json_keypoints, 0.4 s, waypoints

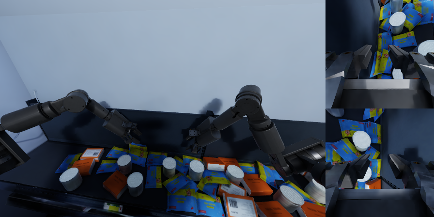R 543 -140 208, 42 32 -85, 91 -13 40, 45. L 594 133 204, 23 -55 -80, -94 9 -33, 39. Base. Camera 107 -1 629, 90 -1 -44, 0 -100 1
{"right": {"points": [492.6, -178.7, 310.1, 514.1, -136.0, 195.4, 572.6, -144.5, 221.4]}, "left": {"points": [566.6, 199.4, 300.5, 566.4, 135.8, 194.5, 622.0, 130.4, 214.2]}, "base": [0.0, 0.0, 0.000]}

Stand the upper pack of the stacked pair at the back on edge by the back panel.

{"right": {"points": [492.5, -178.6, 310.2, 513.7, -135.9, 195.4, 572.9, -144.4, 221.7]}, "left": {"points": [555.5, 138.3, 274.2, 562.2, 92.1, 159.6, 618.8, 91.0, 179.0]}, "base": [0.0, -0.1, 0.001]}
